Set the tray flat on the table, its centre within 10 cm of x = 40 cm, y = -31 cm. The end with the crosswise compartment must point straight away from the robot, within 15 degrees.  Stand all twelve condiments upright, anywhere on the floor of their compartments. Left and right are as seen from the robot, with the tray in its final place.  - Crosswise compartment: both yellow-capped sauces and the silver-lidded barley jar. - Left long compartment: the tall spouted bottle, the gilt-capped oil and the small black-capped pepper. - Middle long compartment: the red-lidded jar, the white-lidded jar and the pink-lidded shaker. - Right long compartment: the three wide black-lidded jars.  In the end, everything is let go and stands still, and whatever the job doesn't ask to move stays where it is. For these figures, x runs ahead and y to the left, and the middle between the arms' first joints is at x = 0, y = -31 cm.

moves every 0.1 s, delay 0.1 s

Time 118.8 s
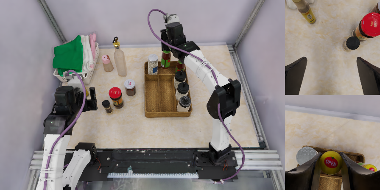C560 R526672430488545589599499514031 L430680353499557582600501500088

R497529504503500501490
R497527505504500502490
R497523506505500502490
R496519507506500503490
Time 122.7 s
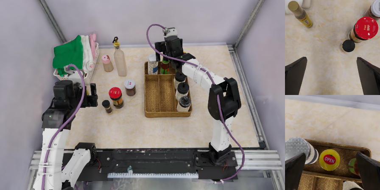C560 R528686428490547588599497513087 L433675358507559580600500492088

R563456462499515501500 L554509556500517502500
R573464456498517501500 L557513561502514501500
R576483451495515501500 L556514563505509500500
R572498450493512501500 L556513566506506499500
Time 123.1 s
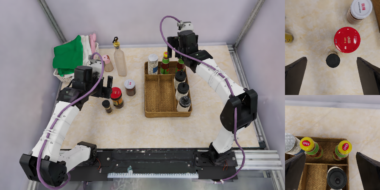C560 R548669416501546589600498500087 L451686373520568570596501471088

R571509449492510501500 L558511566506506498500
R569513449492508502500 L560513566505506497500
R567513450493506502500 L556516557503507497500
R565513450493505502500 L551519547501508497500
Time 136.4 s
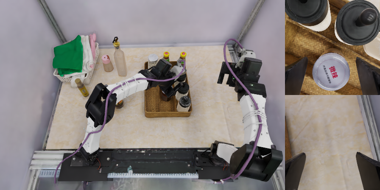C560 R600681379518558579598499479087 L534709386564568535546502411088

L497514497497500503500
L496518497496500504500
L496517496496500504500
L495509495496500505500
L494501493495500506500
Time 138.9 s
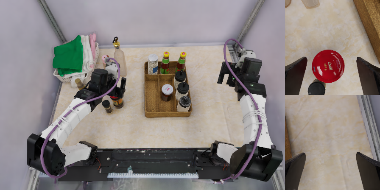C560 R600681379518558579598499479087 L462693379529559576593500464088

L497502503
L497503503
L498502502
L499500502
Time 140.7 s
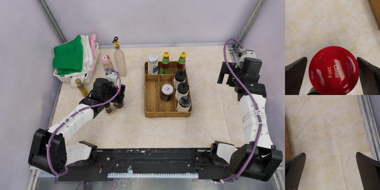C560 R600681379518558579598499479087 L459709379526558577595500468088

L505500503
L504503501
L504504500
L503504500
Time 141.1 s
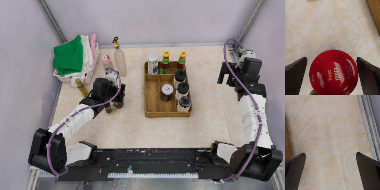C560 R600681379518558579598499479087 L459708380526556578595500468088

L502503500
hold
hold
hold
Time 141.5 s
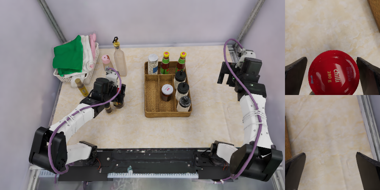C560 R600681379518558579598499479087 L459709380526557578595500468088

hold
L501499500500501501460
L501499500500501500460
L500499500500501500460
L498499501500499501460
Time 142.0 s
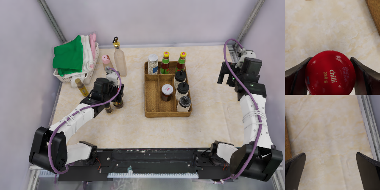C560 R600681379518558579598499479087 L460709380528557577594500467066

L499499500500500501460
L499499500500500501460
L499487501
L499474501
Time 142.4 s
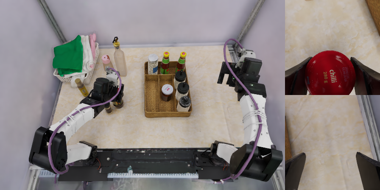C560 R600681379518558579598499479087 L460709380528557577594500466066

L501461504503500499490
L503448510508499497490
L505448514511499496490
L506450517514499495490
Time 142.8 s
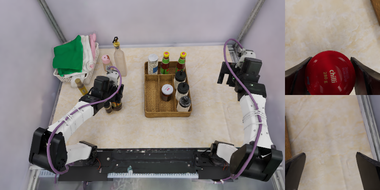C560 R600681379518558579598499479087 L459708377526564572594501466066

L505454517514499494490
L504458515514499494490
L505458516514499494490
L506457516514499494490
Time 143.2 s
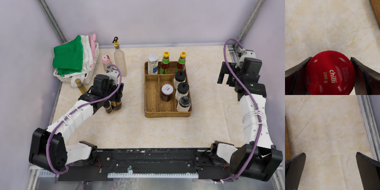C560 R600681379518558579598499479087 L459706377526564572594501466066

L506459516514499494490
L504468514511499495490
L503483510507499497490
L502496506503499499490
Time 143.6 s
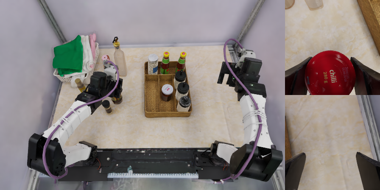C560 R600681379518558579598499479087 L460696381528554579594501466066

L502502503
L500503502
L500494500499499500490
L500485498497500501490
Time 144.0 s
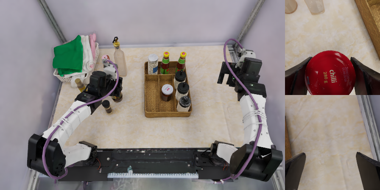C560 R600681379518558579598499479087 L460695382528553580594501467066

L511475502498504500490
L522471505499509499490
L543472515502517497490
L558475521504523497490
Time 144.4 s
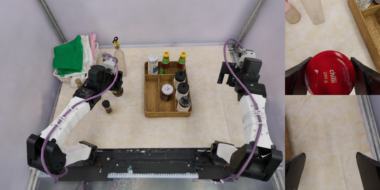C560 R600681379518558579598499479087 L464683386531548582593501464066

L574481523503527498490
L583481524503528498490
L587481522502526499490
L588483521500523499490
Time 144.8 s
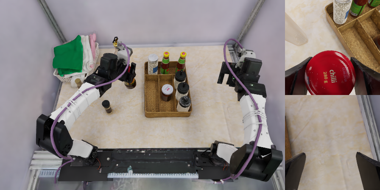C560 R600681379518558579598499479087 L486679395549547573583500444066

L588485519499521501490
L587490516497520502490
L583500511494521505490
L578509506492522507490
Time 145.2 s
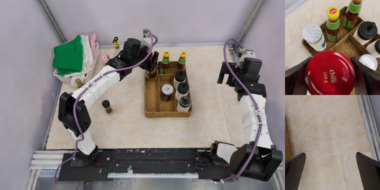C560 R600681379518558579598499479087 L515672406562544565572500431066

L561523497489521511490
L546534489487521514490
L523541483489516513490
L508543482492511510490
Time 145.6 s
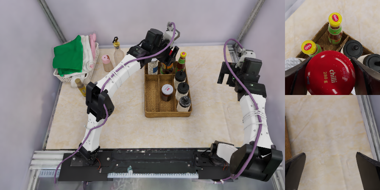C560 R600681379518558579598499479087 L534677411568551553561501421066

L498532481493507508490
L497519483495506505490
L499500486498506501490
L500497488500505500490
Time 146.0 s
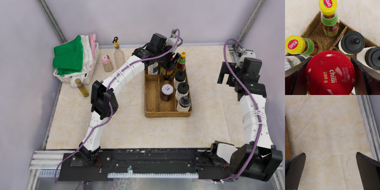C560 R600681379518558579598499479087 L533686409566558549559500419066

L501497488499505500490
L500497488499505500490
L500495487499505500490
L500494488499504500490
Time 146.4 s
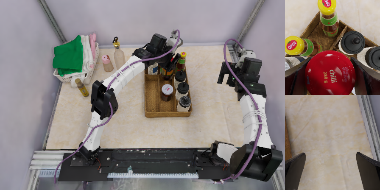C560 R600681379518558579598499479087 L534687409566558547558500418066

L499492490
L499489493
L498489495
L498494497
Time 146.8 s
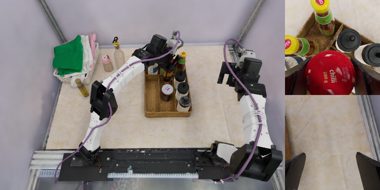C560 R600681379518558579598499479087 L534685407568557545555500417066

L498502500
L499508501
L499509501
L500508502
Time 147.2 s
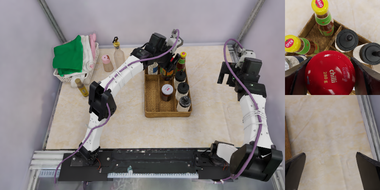C560 R600681379518558579598499479087 L533683406568557545555500417066

L501507503
L501506503
L501506503
L501506503
L501506503
L501510503500500500490
L502514503501499499490
L502525502
L501532501
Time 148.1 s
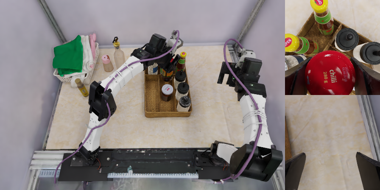C560 R600681379518558579598499479087 L533689406568559544555500417066

L501528501503500498490
L503517503505500496490
L504509506507499494490
L504507507508499494490
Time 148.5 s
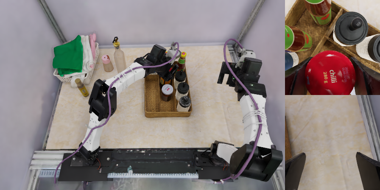C560 R600681379518558579598499479087 L532705404566563542555498416066

L504502506507499494490
L503497506507499495490
L500499503504499497490
L497504500
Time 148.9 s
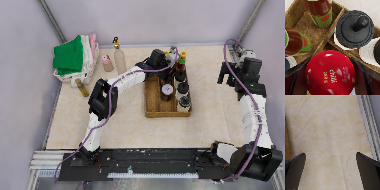C560 R600681379518558579598499479087 L534708405568558544555499416066

L496504498
L495504498
L495504497
L495504497
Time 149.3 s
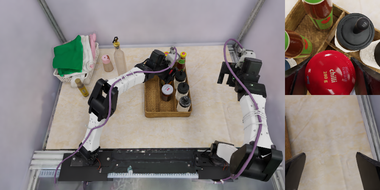C560 R600681379518558579598499479087 L534708406569557545555500416066

L495504497
L494504497
L495504497
L495504498
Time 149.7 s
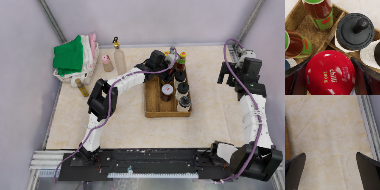C560 R600681379518558579598499479087 L534708406569556546555500416066

L495504498498499502490
L495504498498499502490
L496504498498499502490
L496504498498499502490
L496504498498499502490
L496504498498499502490
L496504498498500502490
L497504498
L498504498
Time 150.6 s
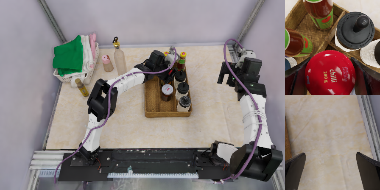C560 R600681379518558579598499479087 L533708405569556546555500417066

L498504499
L498503499
L498503499
L499503498
L499503498
L500503499
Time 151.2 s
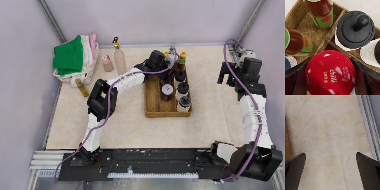C560 R600681379518558579598499479087 L533708405569557546555500417066

L500503499
L500503499
L500503499
L500503499
L500503499
L500503499
L500503500
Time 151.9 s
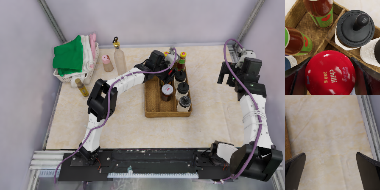C560 R600681379518558579598499479087 L533708405568557545555500417066

L501502500
L501502499
L501502500499500500515
L501502500500500500515
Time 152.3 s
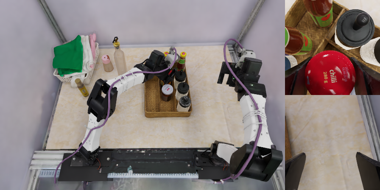C560 R600681379518558579598499479087 L533708405568558545555500416066

L501502500500500500514
L503499503
L504497505502500498500
L504497505502500498500
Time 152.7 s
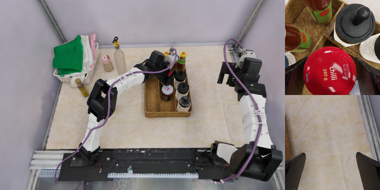C560 R600681379518558579598499479087 L532709404567560544555500416080

L504497505502500498500
L503491503
L501484502501500499500
L501476501
L500468500
L491467497499498501500
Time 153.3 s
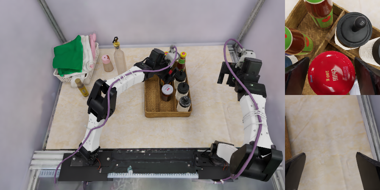C560 R600681379518558579598499479087 L534701406569557546555501416080

L481467495498496502500
L460465493499491502500
L445455495502487499500
L425451495504483498500
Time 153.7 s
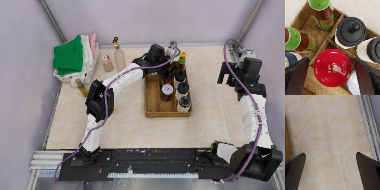C560 R600681379518558579598499479087 L528694404567557548558500418080

L413458494503480498500
L411472491501480499500
L413485489499481499500
L415494486498483500500
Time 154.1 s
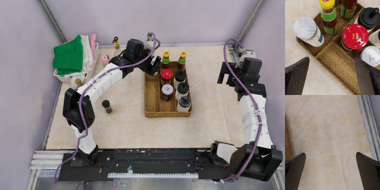C560 R600681379518558579598499479087 L502680403558553562572501431080

L415498484497484500500
L416497483498485500500
L416498481498485499500
L418501482498486499500
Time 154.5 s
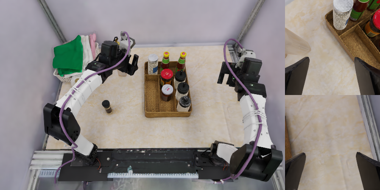C560 R600681379518558579598499479087 L474675401546550573584501446080

L420504484499486499500
L422507488500486499500
L423511490502486499500
L424516492502485500500
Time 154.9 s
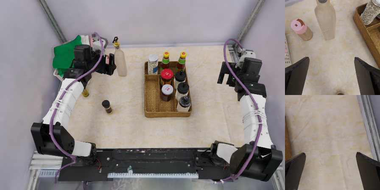C560 R600681379518558579598499479087 L446673399531547582594499465080

L426519494503485500500
L429521497505484500500
L430524499505483500500
L440523500505485501500
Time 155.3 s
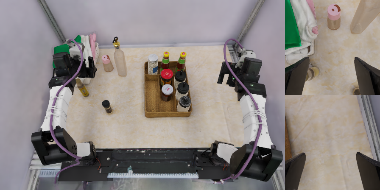C560 R600681379518558579598499479087 L421679397513545588599499486080

L449520502506487502500
L470523502504493501500
L484531500501496500500
L495527500
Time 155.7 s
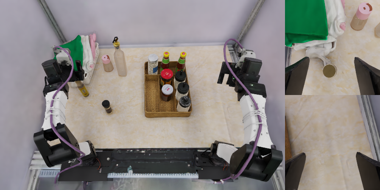C560 R600681379518558579598499479087 L407683397501541591600501499080

L499521500
L500514500
L500512500
L500514499
